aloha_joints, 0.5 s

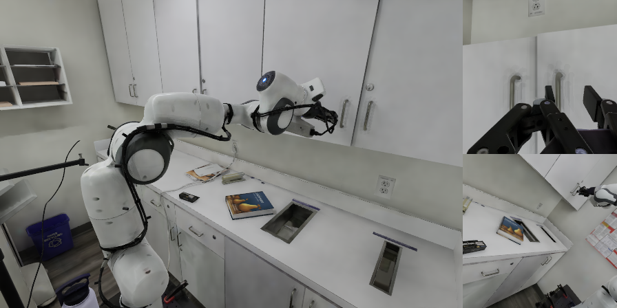R joints -6 -5 -14 -102 -4 162 1, 678 -258 587, 84 -32 -43, 36 93 0, 38. Camera -184 -505 755, 72 61 -35, 65 -76 0
[-0.111, -0.093, -0.241, -1.784, -0.068, 2.828, 0.021, 0.43]

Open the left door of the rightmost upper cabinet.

[-0.111, -0.105, -0.240, -1.798, -0.085, 2.819, 0.030, 0.44]
